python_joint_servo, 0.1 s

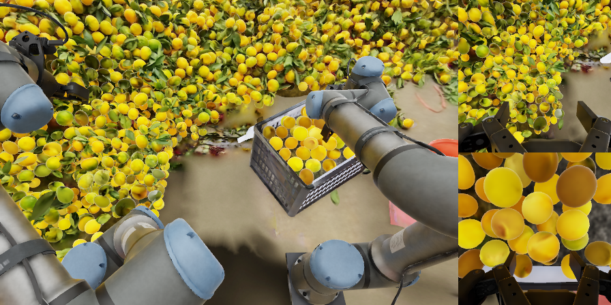R joints -88 -90 -116 -64 90 -30, 456 -437 348, 0 0 -100, 52 -85 0, 72. L joints -45 -55 -111 -84 70 40, 378 377 601, 47 -2 -88, 0 -100 2, 88. Camera -154 -26 1125, 57 -3 -82, -2 -100 2
right.servo_j([-1.535, -1.565, -2.020, -1.124, 1.576, -0.527])
right.gripper.move(0.072)
left.servo_j([-0.793, -0.952, -1.937, -1.474, 1.221, 0.695])
left.gripper.move(0.088)

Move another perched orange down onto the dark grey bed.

right.servo_j([-1.539, -1.587, -2.044, -1.080, 1.576, -0.531])
